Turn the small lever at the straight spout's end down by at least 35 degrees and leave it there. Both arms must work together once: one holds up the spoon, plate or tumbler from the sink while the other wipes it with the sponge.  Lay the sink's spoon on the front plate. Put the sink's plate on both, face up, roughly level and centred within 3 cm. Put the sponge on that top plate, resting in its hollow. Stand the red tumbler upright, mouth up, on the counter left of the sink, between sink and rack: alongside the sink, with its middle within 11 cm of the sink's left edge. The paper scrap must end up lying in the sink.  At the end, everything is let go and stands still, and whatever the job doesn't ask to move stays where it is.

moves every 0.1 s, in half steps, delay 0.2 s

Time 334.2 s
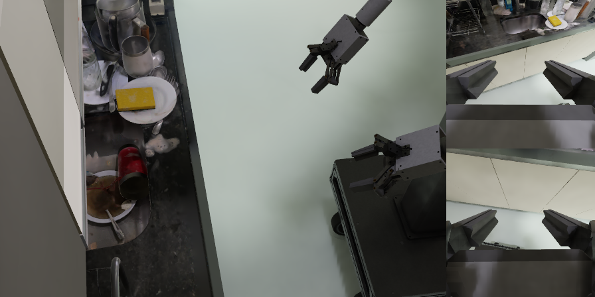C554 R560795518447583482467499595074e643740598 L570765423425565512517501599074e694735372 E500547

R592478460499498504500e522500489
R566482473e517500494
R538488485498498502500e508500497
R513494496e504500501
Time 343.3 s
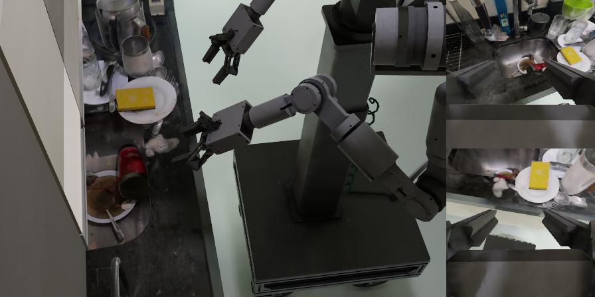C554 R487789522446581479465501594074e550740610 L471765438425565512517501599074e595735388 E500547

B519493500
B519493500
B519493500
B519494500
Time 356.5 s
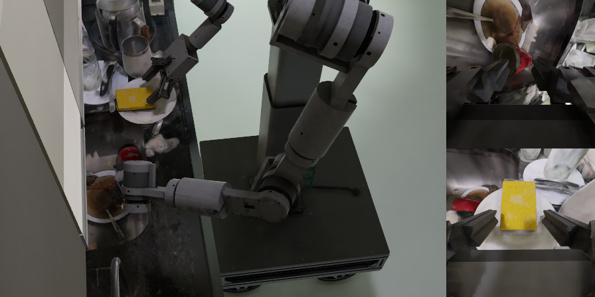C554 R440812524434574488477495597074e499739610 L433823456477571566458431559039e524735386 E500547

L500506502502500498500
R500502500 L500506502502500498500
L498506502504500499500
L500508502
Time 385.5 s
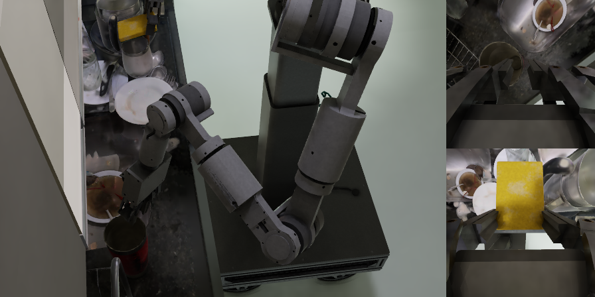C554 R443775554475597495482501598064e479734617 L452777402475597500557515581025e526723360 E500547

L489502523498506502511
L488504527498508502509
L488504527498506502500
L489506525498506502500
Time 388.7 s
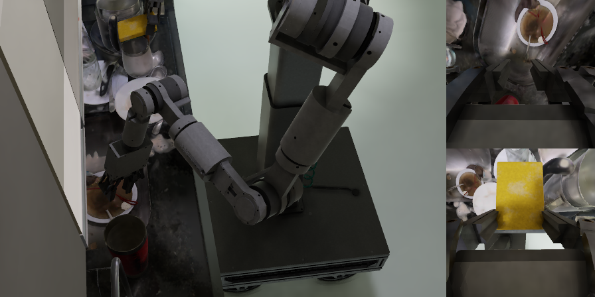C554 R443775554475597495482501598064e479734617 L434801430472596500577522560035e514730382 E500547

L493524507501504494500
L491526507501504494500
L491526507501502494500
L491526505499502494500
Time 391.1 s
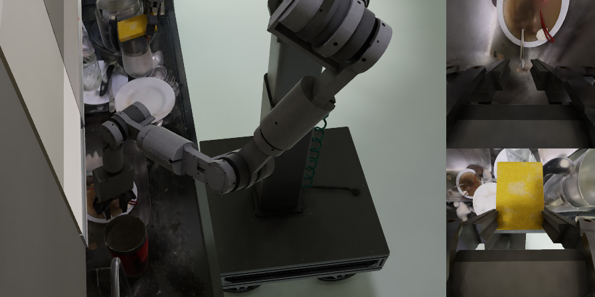C554 R443775554475597495482501598064e479734617 L426834435487599501584511554035e501728396 E500547

L496520501
L498518500
L498516502
L498516502
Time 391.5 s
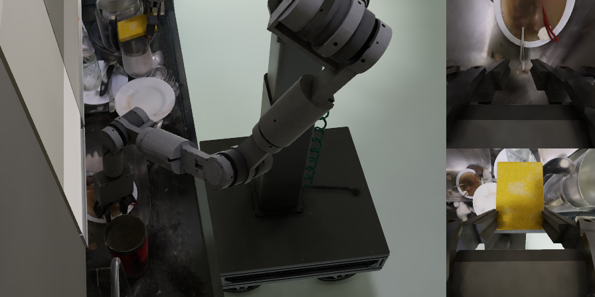C554 R443775554475597495482501598064e479734617 L426839435487599501584511554035e500728399 E500547

L498514502
L498512500
L496510499
L498510502
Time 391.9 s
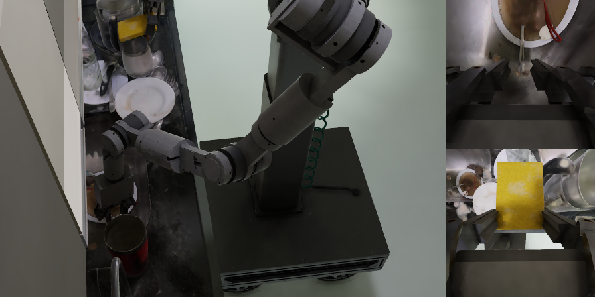C554 R443775554475597495482501598064e479734617 L425842435487599501584511554035e499727401 E500547

L498508502
L498508500
L498506500
L498506500
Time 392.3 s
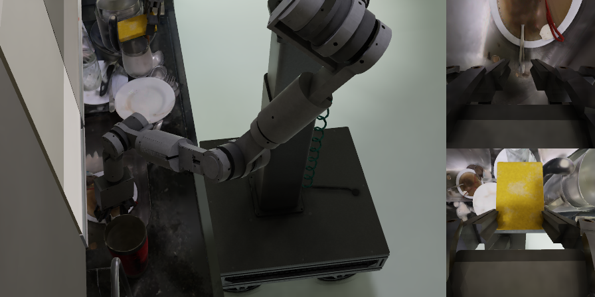C554 R443775554475597495482501598064e479734617 L425845435487599501584511554035e498727402 E500547

L498506502
L498508500
L498508500
L498508502
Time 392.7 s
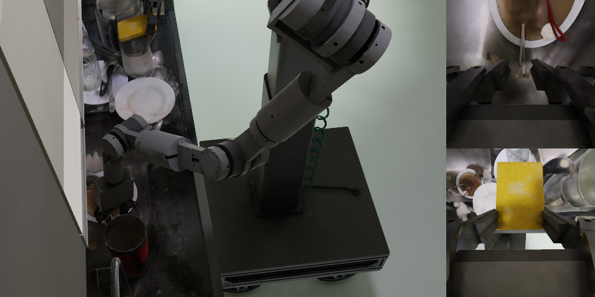C554 R443775554475597495482501598064e479734617 L425846435487599501584511554035e498727403 E500547

L498506502
L498506500
L500508500
L500504500
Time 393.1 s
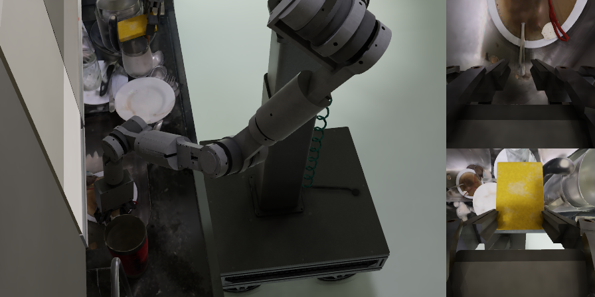C554 R443775554475597495482501598064e479734617 L424848435487599501584511554035e497727405 E500547

hold
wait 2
L498510502500502498500
L498518502
L497518504
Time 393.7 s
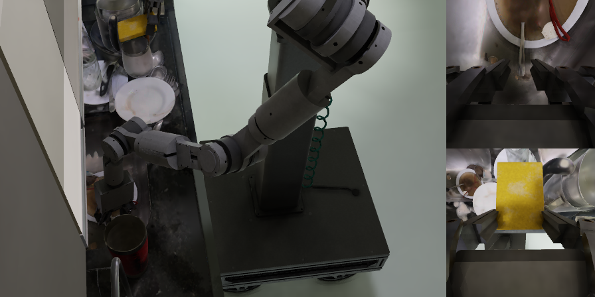C554 R443775554475597495482501598064e479734617 L425849435487599501584510553035e497726406 E500547

L497516504
L497514504502502500500
L497514504
L500512502
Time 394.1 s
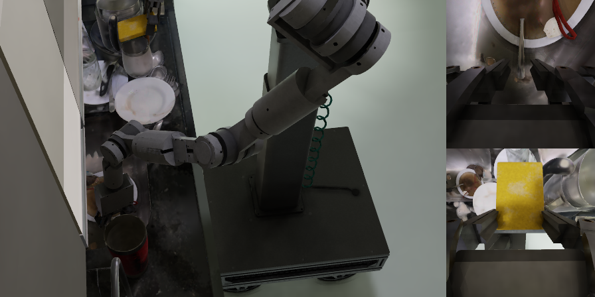C554 R443775554475597495482501598064e479734617 L424853435487599502585510552035e495725409 E500547

L497510504
L498510500
L498508502
L498508502
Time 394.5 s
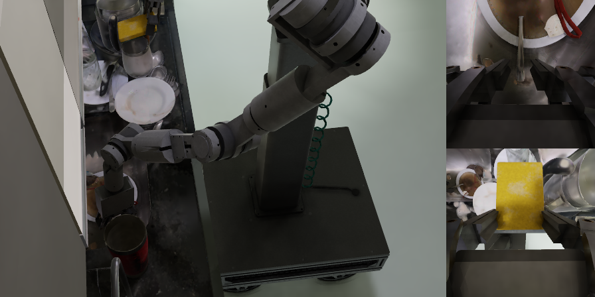C554 R443775554475597495482501598064e479734617 L424855436487599502585510552035e493725412 E500547

L498508502
L500506502
L500506502
L498508502
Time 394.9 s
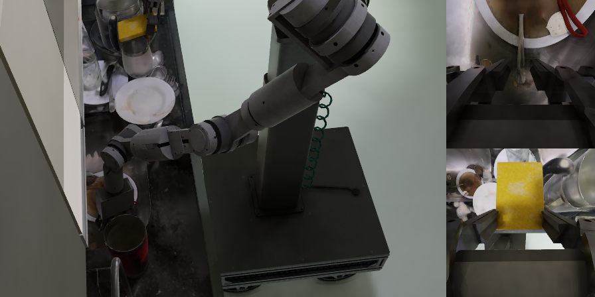C554 R443775554475597495482501598064e479734617 L424857436487599502585510552035e492723416 E500547

L498508502
L498506502
L498506502
L498504502
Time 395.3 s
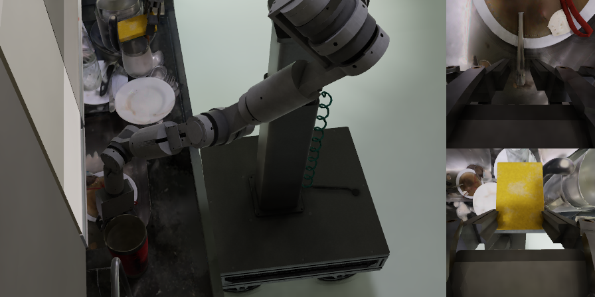C554 R443775554475597495482501598064e479734617 L424859436487599502585510552035e490722420 E500547

L497504504
L498506502
L495502505
L497500504500500500495e503506496
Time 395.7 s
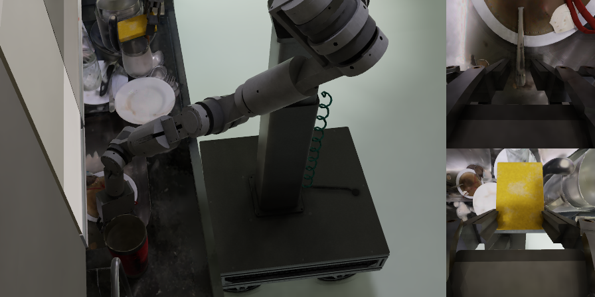C554 R443775554475597495482501598064e479734617 L424860436487599502585510552035e488719424 E500547

L500500502500500500495e508510489
L500500500500500500495
L500500498500500500494
L500500498500500500495
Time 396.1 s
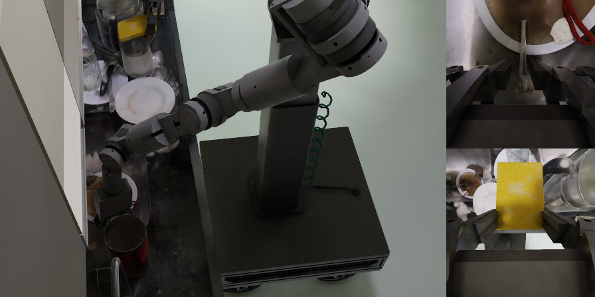C554 R443775554475597495482501598064e479734617 L421859437486599503585511551030e487719425 E500547

L500500500500500500494
L500500502500500500494
L498500500500500500495
L498498500500500500494
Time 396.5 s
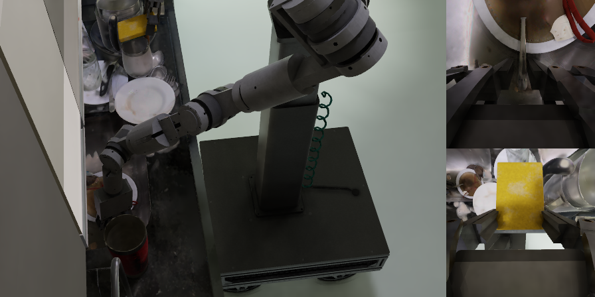C554 R443775554475597495482501598064e479734617 L422860437486599503585510552021e487719425 E500547

L502500500500500500494
L500500500500500500495
L498500498500500500495
L500500500500500500495
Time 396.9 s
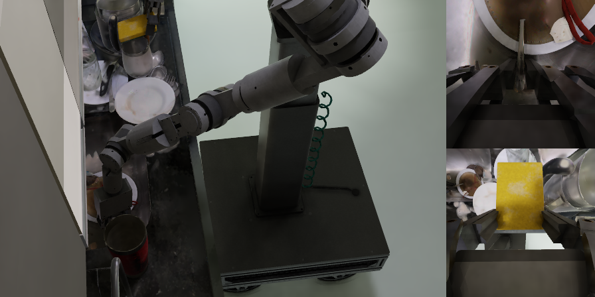C554 R443775554475597495482501598064e479734617 L421859437486599503585510552014e487719425 E500547

L500500502500500500495
L500500500500500500507
hold
hold
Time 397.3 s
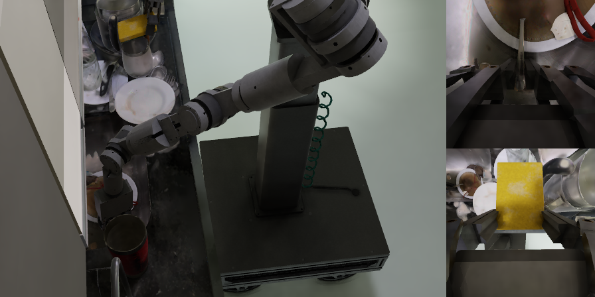C554 R443775554475597495482501598064e479734617 L422860436487599503585510552013e487719425 E500547

hold
hold
L502488500504502499500
L504476501510504497500
L512484489508504497500
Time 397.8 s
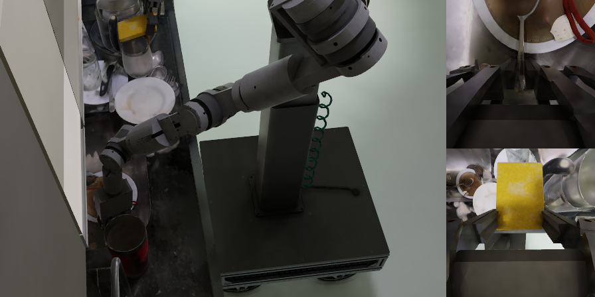C554 R443775554475597495482501598064e479734617 L421858438486599505585510551013e488720422 E500547

L509482491
L505476497
L505480497
L505480495498500502500
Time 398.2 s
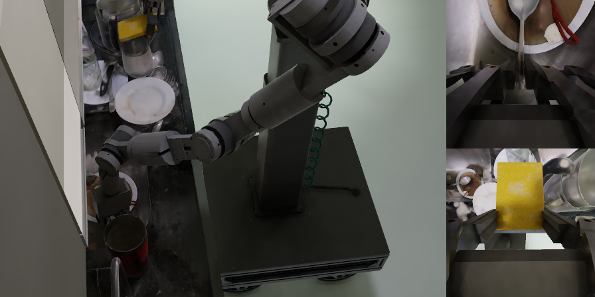C554 R443775554475597495482501598064e479734617 L422854437487599509586507550013e494725412 E500547

L505474497
L506474497498498502500
L506474497
L505474497499500504500
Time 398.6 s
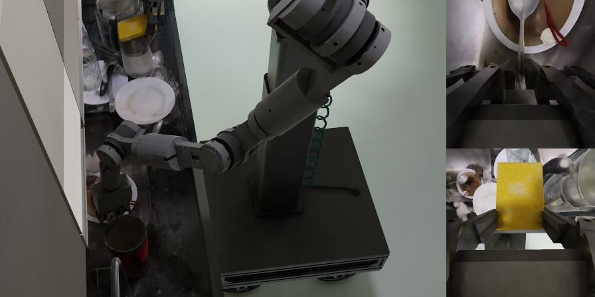C554 R443775554475597495482501598064e479734617 L423849437486599508586508551013e498728407 E500547

L505472497
L506474497498498502500e512504473
L502480498
L505480497498500502500
